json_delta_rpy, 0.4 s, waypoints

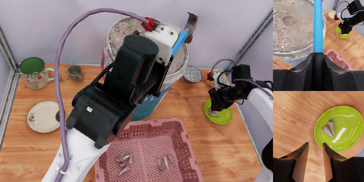R 447 -345 108, 39 13 -91, 49 -87 8, 29. L 336 37 474, 73 -62 -28, -63 -77 8, 21. Camera 6 193 867, 56 -19 -81, -10 -98 16

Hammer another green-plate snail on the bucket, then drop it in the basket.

{"right": {"position": {"x": 40.1, "y": -21.8, "z": -30.7}, "rotation": {"roll": 4.1, "pitch": 7.2, "yaw": 12.8}, "grip": 0.31}, "left": {"grip": 0.00}}
